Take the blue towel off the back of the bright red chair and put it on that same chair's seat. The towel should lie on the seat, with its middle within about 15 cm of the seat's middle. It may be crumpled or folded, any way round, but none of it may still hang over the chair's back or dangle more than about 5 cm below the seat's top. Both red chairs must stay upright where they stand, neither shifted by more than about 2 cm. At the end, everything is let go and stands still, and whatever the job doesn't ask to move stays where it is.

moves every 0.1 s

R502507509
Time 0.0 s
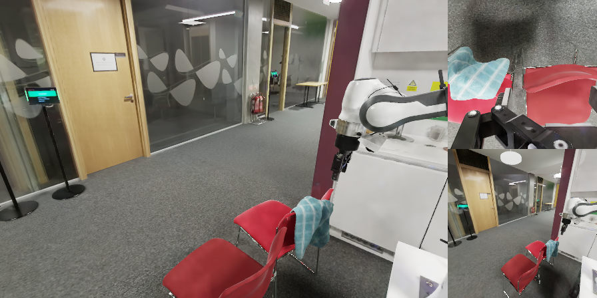C521 R604608433496600502434499425088e689525346

R504514518499501501500
R507522530
R509528539498501501500
R510530543498501501500
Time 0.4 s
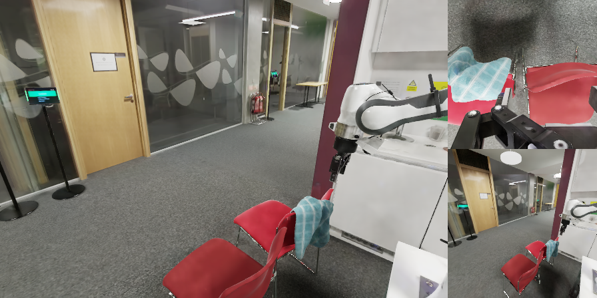C521 R606613439494600501432497426088e687524349

R510531545
R509531546498501500500
R508529546498501501500
R507528548
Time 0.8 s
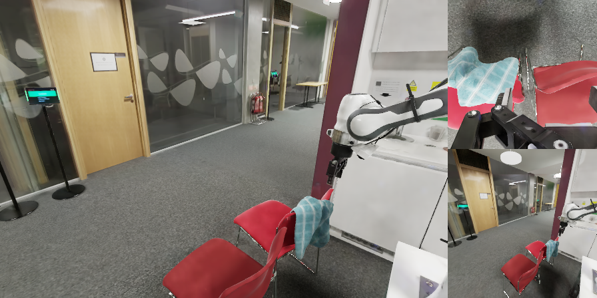C521 R609622450494600499431495428088e681523357

R506528549497501501500
R506528549497501501500
R505528550497501501500
R505529550498501502500
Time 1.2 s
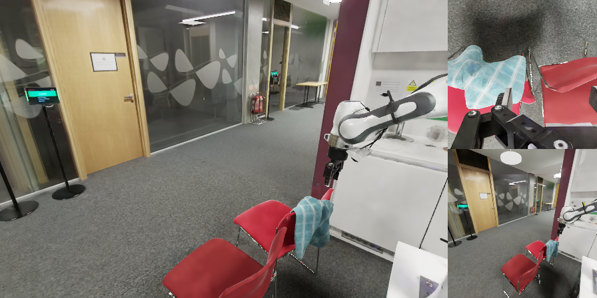C521 R612631461493600497429493430088e673522366

R505529550498501502500
R506529550
R506529551498500501500
R506529551498500501500
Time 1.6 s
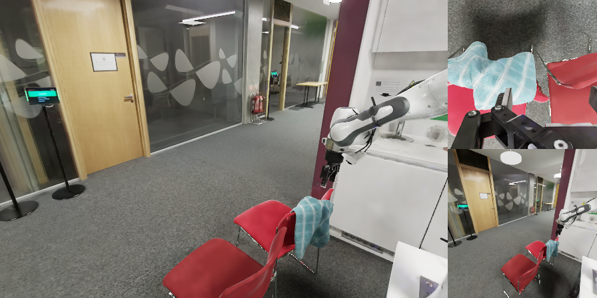C521 R615638471492600495428490431088e666523375

R506530552497501502500
R507531553498501502500
R507531553498501501500
R507531553498501501500
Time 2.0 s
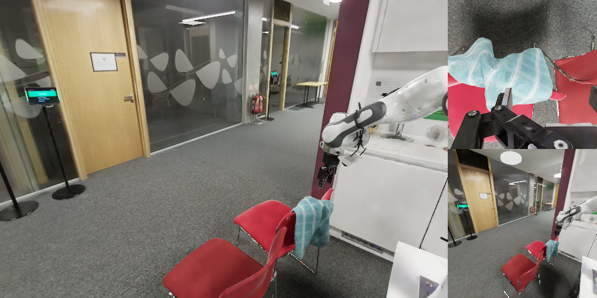C521 R617647482490599492427487433088e658527386

R506531553
R506531552498500502500
R506530550
R505527545498500502500
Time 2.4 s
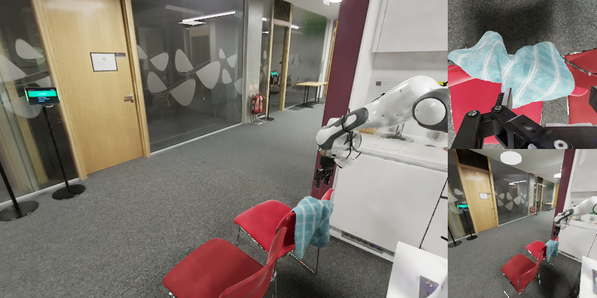C521 R621657496489599491426486434088e651534399

R503522539
R501517533
R499513527498500502500
R498507520498499502500
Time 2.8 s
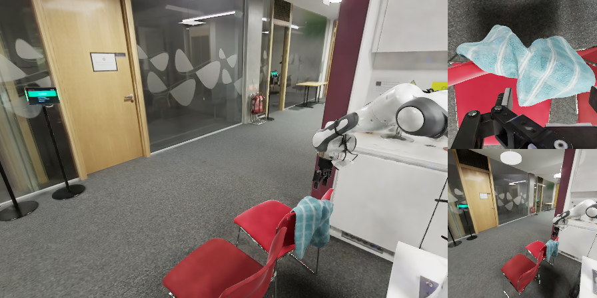C521 R622662503489599491425486435088e649539406

R498505517498499502500
R498504515498499502500
R498504514498499503500
R498505514498499503500
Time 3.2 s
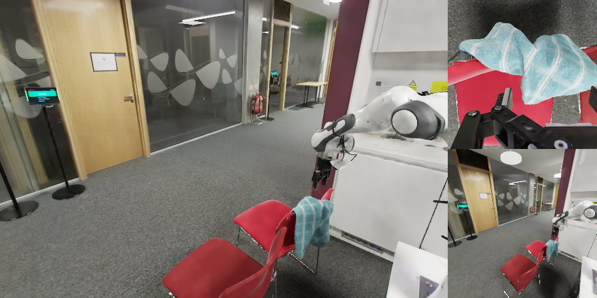C521 R623664506489599491425486436088e648542408

R499505514498499503500
R499506514498499502500
R499504512498499502500
R498502509498499502500
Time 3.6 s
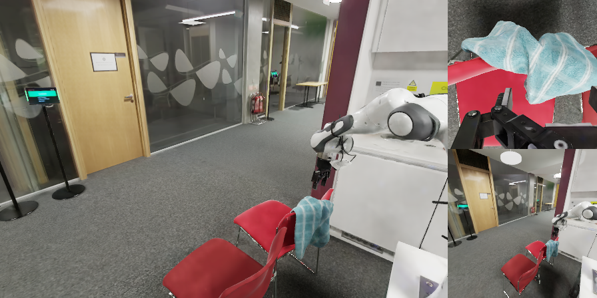C521 R623666508489599490425485436088e647544411

R497500507498499502500
R497499506498499503500
R497499506499499503500
R497499506
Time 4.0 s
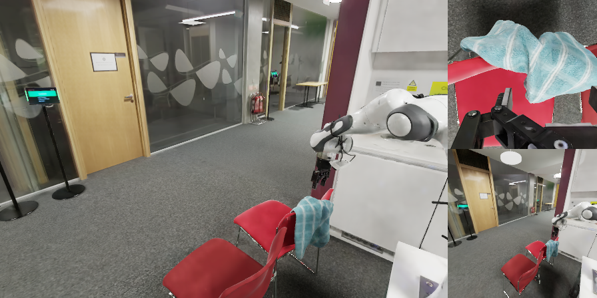C521 R623666509488599489425484436088e647544412

R498499505
R499500503
R499500502
hold
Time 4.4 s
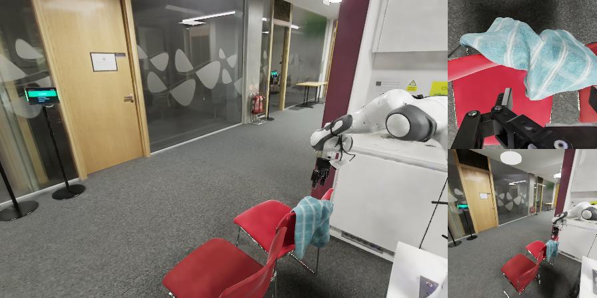C521 R623666510486598489426482436088e648545413

hold
hold
hold
hold
R501512499500500499469
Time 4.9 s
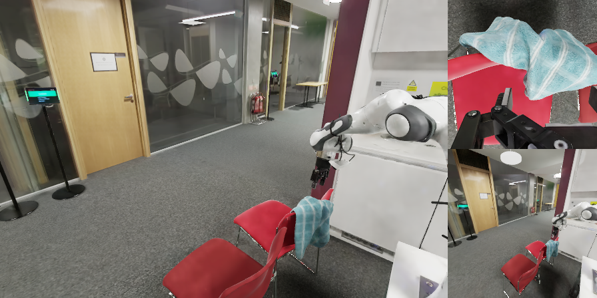C521 R622666510486598489426482435088e648545413

R501523498500500499469
R501535498500499499472
R501543500501499499482
R501542502502499499491
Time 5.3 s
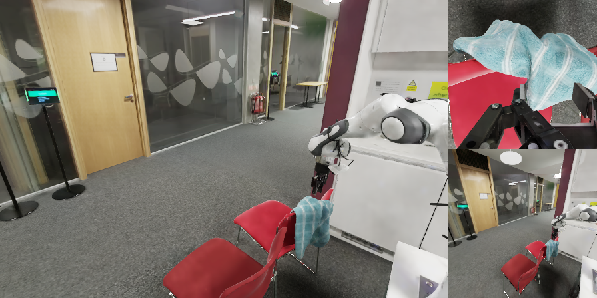C521 R622674509487598486426481435057e646549416

R502537503
R501531504
R501526505
R500517505
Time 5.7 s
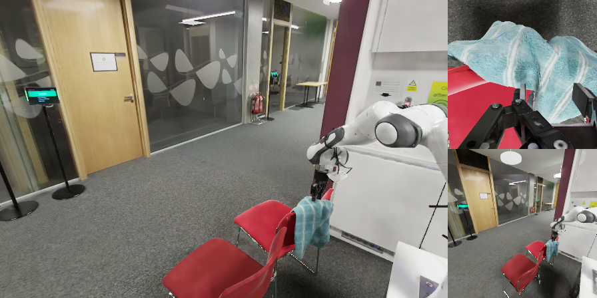C521 R623684508488598486426482435057e645553419

R500511506
R500505506502501500460
R500502506502501500460
R500501506502501500460
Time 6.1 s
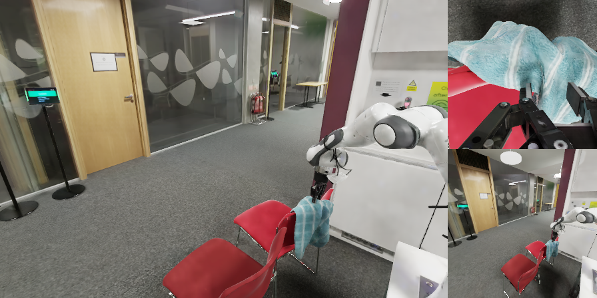C521 R623686509488598486426482435040e644554420

R500501504502500500460
R501502504502500500465
R502502504502500500474
R502502503502500500476
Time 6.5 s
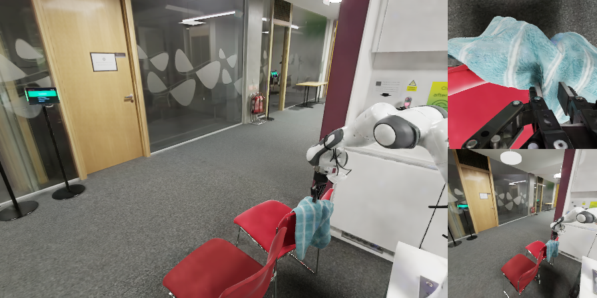C521 R622686509487598486426481435024e644554420

R502502503502500500476
R502502503502500500476
R502502503
R502502503
R502502503
R502502503
R501491503
R501480503
R501464503502500499490
R500448504503500498490
R500430503503500497479
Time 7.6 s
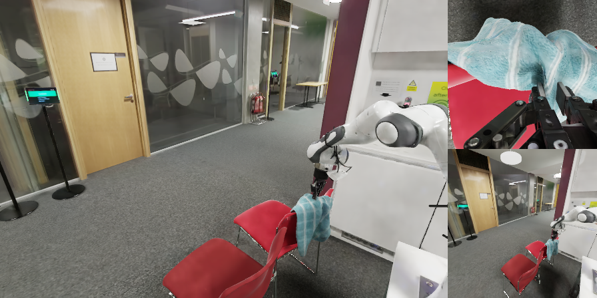C521 R622680511487599489426483434018e646552418

R499419499502501496482
R497410498503500495482
R497429494501501496482
R498432489500502495490
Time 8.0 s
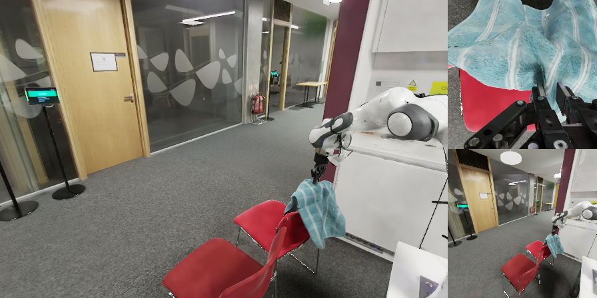C521 R621659515488599494427487433018e648544411

R501435488499502494490
R502429489500502493490
R500420491500502493490
R500416491500502493490
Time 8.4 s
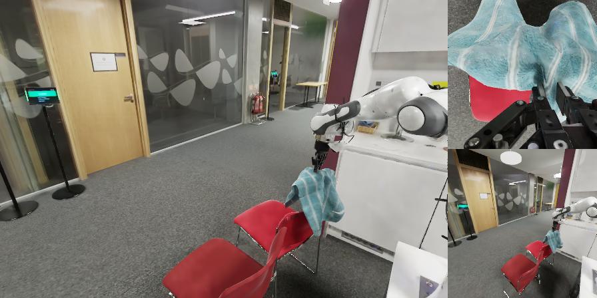C521 R620640515492600497427492432018e650539405

R501415490500502493490
R502417491500503493490
R502420492500503493490
R502423492501503493490
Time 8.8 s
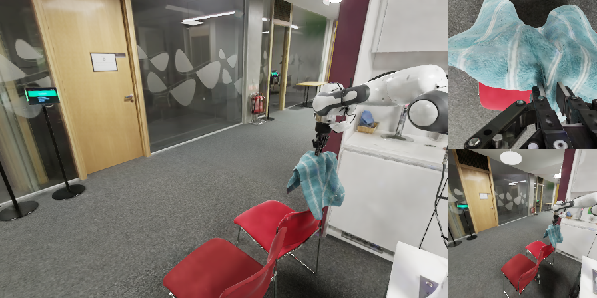C521 R619620516495600499427495432018e652535401

R503436493500503494490
R503448492500503494490
R505467491499503494490
R506482491498503495490
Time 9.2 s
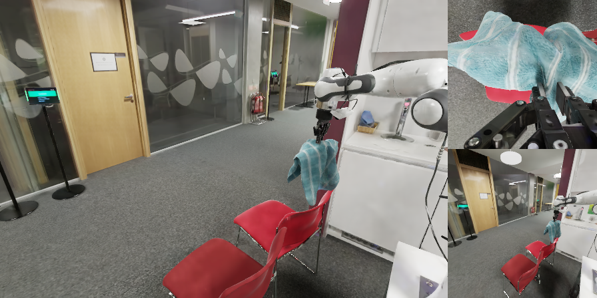C521 R618603517497600502427499432018e653534399

R506491490497503495490
R506494490497503496490
R506495491498503496490
R505495491498503496490
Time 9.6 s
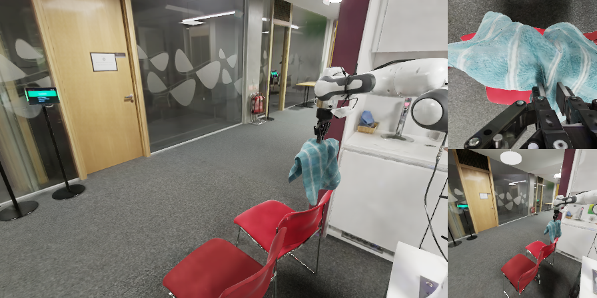C521 R619602516498600501426499433018e653534399

R504495493498502496490
R502495494499501498490
R501497497
hold
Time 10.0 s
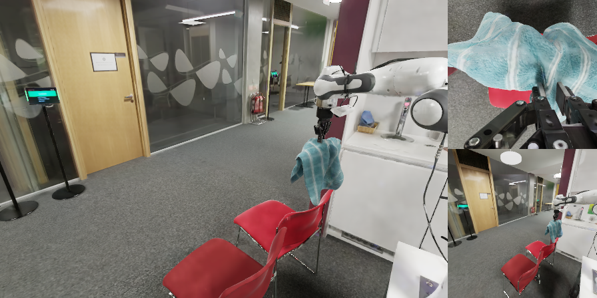C521 R619601514501600500425500434018e652534399

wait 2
R494502509503502502490
R487504519506504504490
R479507532510507506490
R472510542512508508490
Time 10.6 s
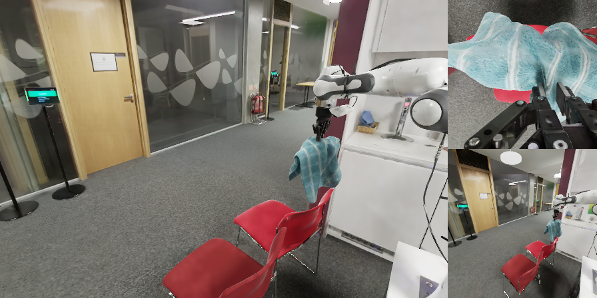C521 R618601519499600505422503437018e652534399

R468514545513508509490
R466515548513509510490
R466514550514509510490
R466513551514509511490
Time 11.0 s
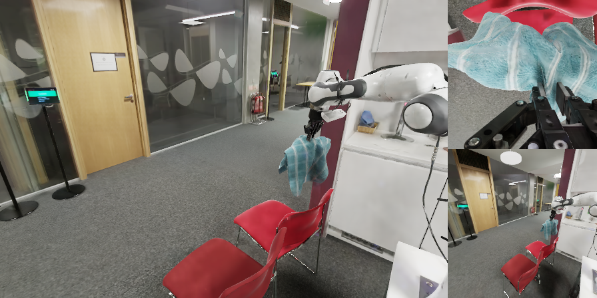C521 R611604529494598517418504443017e650537402

R474509539510506508490
R474510538510507508490
R473511541512508509490
R471513545513508510490
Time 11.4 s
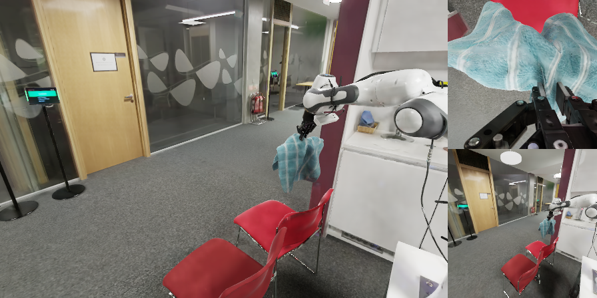C521 R604606539489595528414505450017e647540405

R470519546514509511490
R471524547515509511490
R473525545514509511490
R475529542513509510490
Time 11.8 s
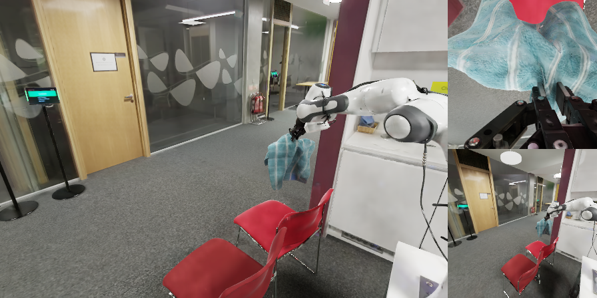C521 R596612551484589543409504458017e642545410

R477532540513509509490
R478533539513509509490
R480537537512507508490
R482541534510506506490
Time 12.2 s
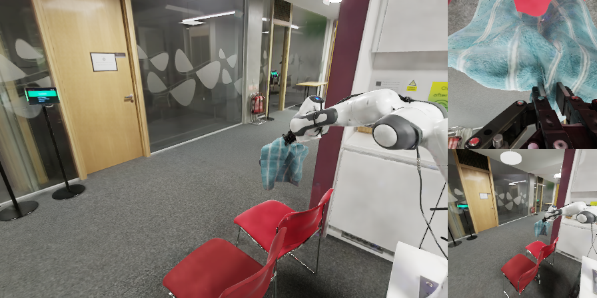C521 R591621558483583552406503465017e638551414

R484543533509505505490
R488532528507504504490
R490534525507504505490
R492536523507504505490
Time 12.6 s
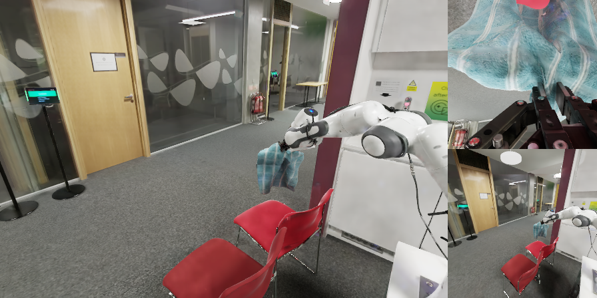C521 R587633564483580558405503469017e634561419

R492541523507504505490
R494535519506504504490
R495537518506504504490
R495539518507504504490
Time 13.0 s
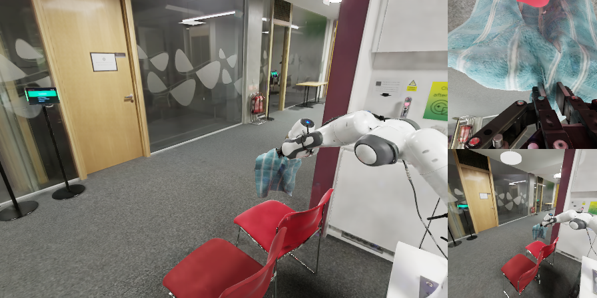C521 R585644567484577562404503471017e631568422

R496543518508504504490
R497536517507503504490
R498538517507503504490
R498539518507504504490
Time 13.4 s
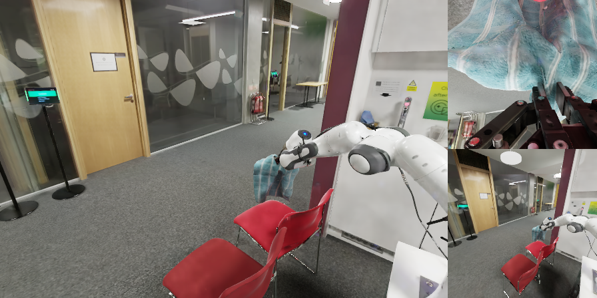C521 R583656569484574565404503473017e629577425

R498543518507504504490
R500535517507504504490
R500537518507504504490
R499539518508504504490
